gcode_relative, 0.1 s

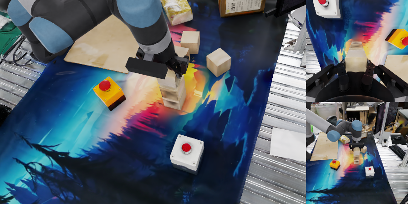R 586 -54 176, -2 19 -98, -100 -8 0, 54. Camera 853 -436 770, -37 39 -84, 88 45 -18

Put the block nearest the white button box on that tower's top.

G91 G1 X0.0 Y-0.4 Z-4.9 A0.0 B0.0 C0.0 S13.9
